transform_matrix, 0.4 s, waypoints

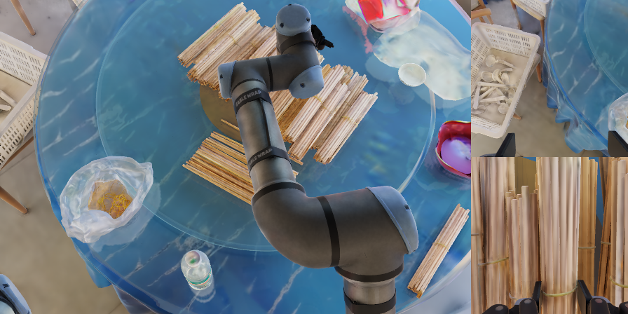R 810 -256 86, 10 -8 -99, -43 -90 3, 38. L 374 455 405, 49 3 -87, 0 -100 -3, 88. Camera 61 -241 1223, 41 8 -91, 19 -98 0
right matrix: 0.896 -0.432 0.098 0.810 -0.425 -0.901 -0.084 -0.256 0.124 0.034 -0.992 0.086; gripper: 0.038
left matrix: 0.870 0.004 0.494 0.374 -0.011 -1.000 0.026 0.455 0.494 -0.027 -0.869 0.405; gripper: 0.088

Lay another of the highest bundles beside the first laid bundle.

right matrix: 0.896 -0.433 0.098 0.811 -0.426 -0.901 -0.084 -0.255 0.124 0.033 -0.992 0.089; gripper: 0.000
